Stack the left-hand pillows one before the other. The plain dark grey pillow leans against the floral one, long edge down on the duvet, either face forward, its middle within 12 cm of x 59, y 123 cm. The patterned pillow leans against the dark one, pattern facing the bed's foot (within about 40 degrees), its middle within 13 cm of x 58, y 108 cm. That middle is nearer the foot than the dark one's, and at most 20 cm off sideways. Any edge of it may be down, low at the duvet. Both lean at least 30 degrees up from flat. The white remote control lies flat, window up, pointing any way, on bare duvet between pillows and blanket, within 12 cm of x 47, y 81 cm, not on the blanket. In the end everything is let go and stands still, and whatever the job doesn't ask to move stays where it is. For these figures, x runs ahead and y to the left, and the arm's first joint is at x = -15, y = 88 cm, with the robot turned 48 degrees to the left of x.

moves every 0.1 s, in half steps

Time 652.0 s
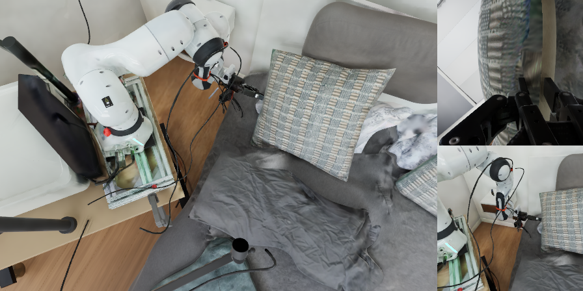C572 R554764396585496447538574556025e481654392

R497452494500508504490
R495446494500510504490
R496440496502510504490
R496438496504510504490
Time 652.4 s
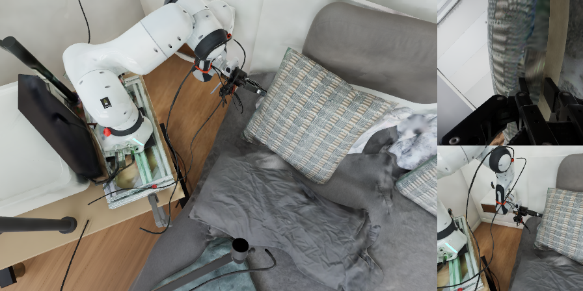C572 R554751395581500441540574555025e483641390

R494436495505508506490
R494434497507508507490
R494430497509506507490e495414484
R495430494511504507490e490412481
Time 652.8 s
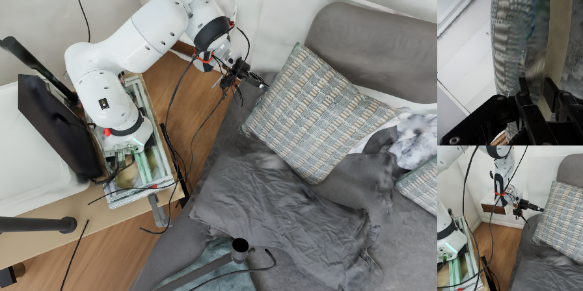C572 R555738393577507437539572557024e484625386

R495428494513502509490
R495428494513502509490
R499426492515504511490
R497426494515504511490
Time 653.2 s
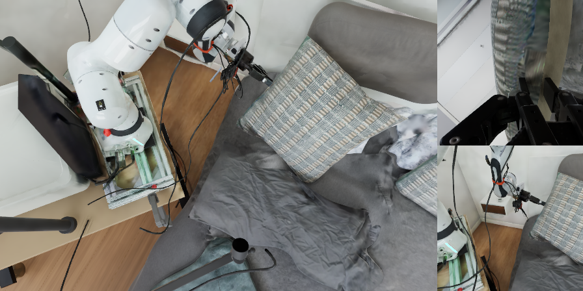C572 R555725391575517437536569562024e482609379

R497422494517504513490
R497420492519504512490
R499416488521506516490
R501414486524508518490
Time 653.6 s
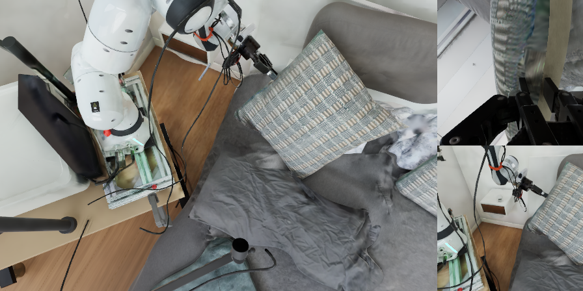C572 R556707388570536437533562571024e472588367

R501412486526508518490
R501412484524508518490
R501410484524508520490
R502406482524508522490
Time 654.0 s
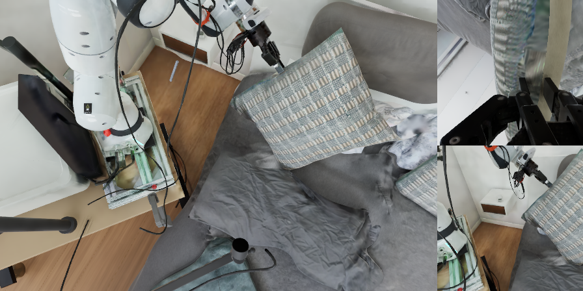C572 R557688384559555441530552580024e457573356

R506400479524506520490
R508400475524506520490
R510398473522504518490
R514394473520502518490
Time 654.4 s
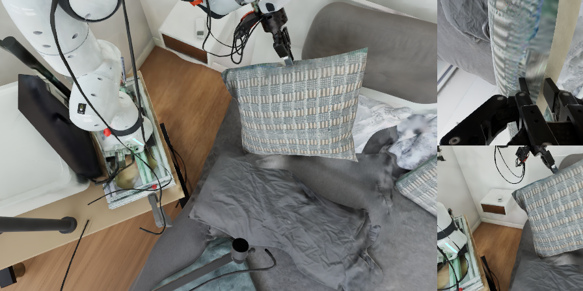C572 R559671378548571449528543586025e442566351

R518390470517500515490
R519390470517500515490
R523394466515498513490
R525398460513498513490
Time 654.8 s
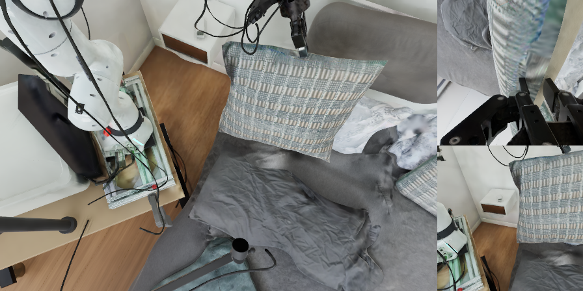C572 R563647368539582458525534591024e431563349

R524414452509496513490
R525422446507494513490
R526448429501492512490
R527466419499490510490
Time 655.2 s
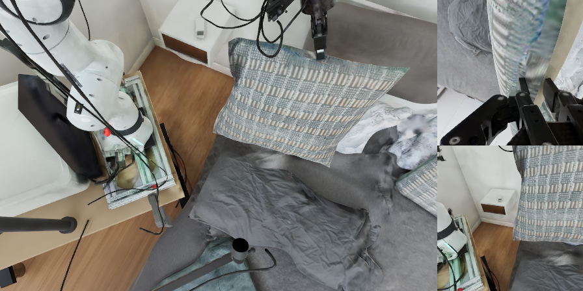C572 R567634354533587462519533592024e431563347

R528494405493488511490
R531504399491486509490
R531514393489486507490
R529520391487486507490
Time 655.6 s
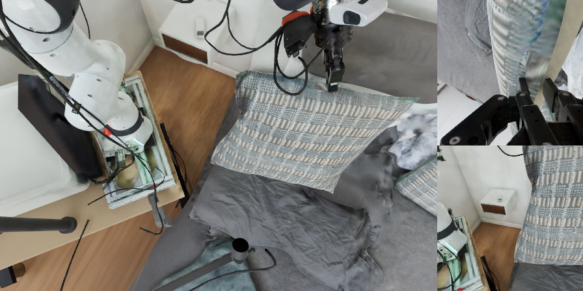C572 R572636331530586459509540591024e435563344

R523532390485488507490
R521536390484490505490
R515544392484494503490
R507550393482498504490
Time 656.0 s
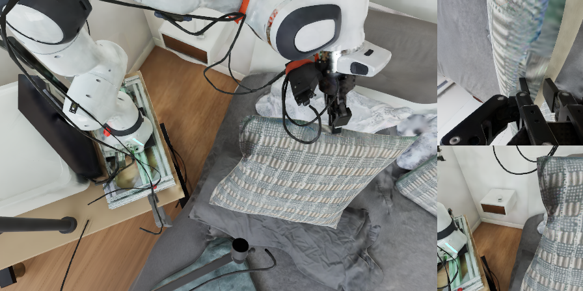C572 R574646306527583451503550586024e440565340

R501558398480500502490
R499564398480502500490
R495566398480504500490
R491566398480504500490
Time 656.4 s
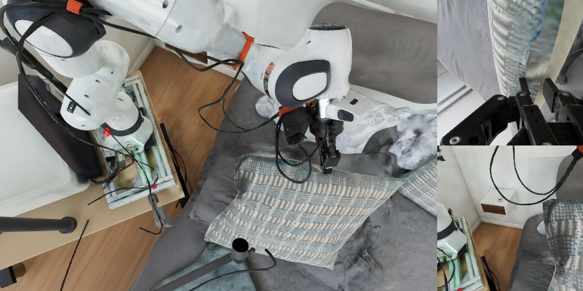C572 R571661284523576439505561579024e447567335

R487566401482504500490
R481566401482506500490
R474568404482508502490
R472568408482506502490
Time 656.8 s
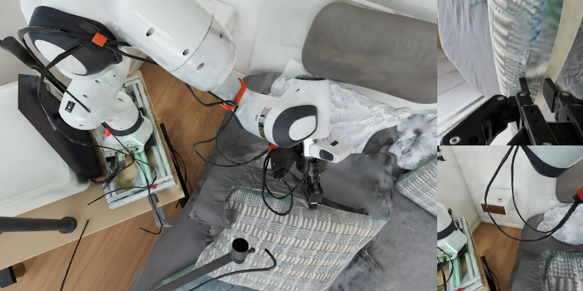C572 R564676262518569430509570571024e454571329

R466568411484506501490
R462568409484506501490
R460570413484508501490
R465570417486508501490
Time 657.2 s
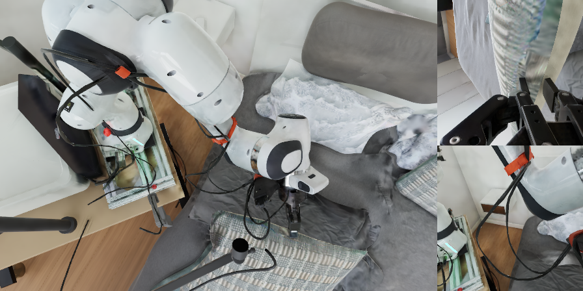C572 R553692243511562422513577563024e462577323

R465570419486508501490
R465570421486508503490
R466570427484508503490e553550481
R468572431486508503490e555556481
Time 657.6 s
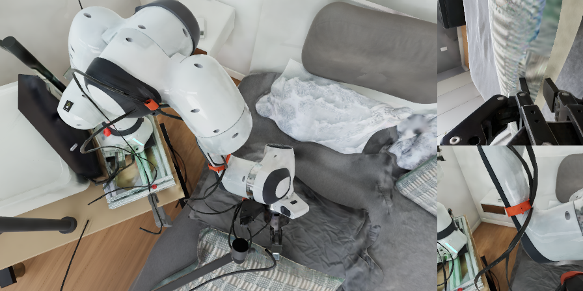C572 R544707229505557418516581557024e470584317

R470572434486506503490
R468574436486508503490
R468572436486508503490
R473574440486508505490
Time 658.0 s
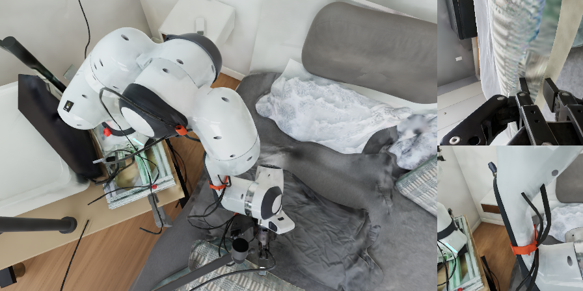C572 R535724214497548412517587547024e481599312

R471582448488508505490
R468590453490508503490
R475590466492506503490
R482586473494506503490
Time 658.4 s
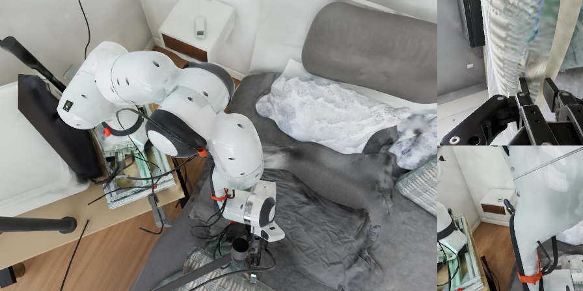C572 R530738207492542409517590540024e487612308

R486584481494506503490
R491582487494504503490
R494574497494502503490
R496570498496502500490
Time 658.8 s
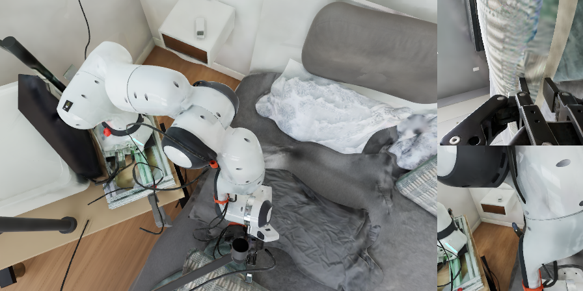C572 R528753204489535407515593533024e491628306

R496562502498502500490
R492564501500504502490
R488558501
R492550501502502500490
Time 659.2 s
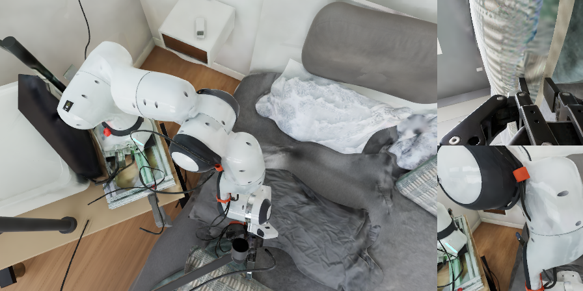C572 R529761205488532406514594531025e493637306

R492534501
R490524499
R492518499
R492518501
R492518501
R492518501
R492518501
R492518501
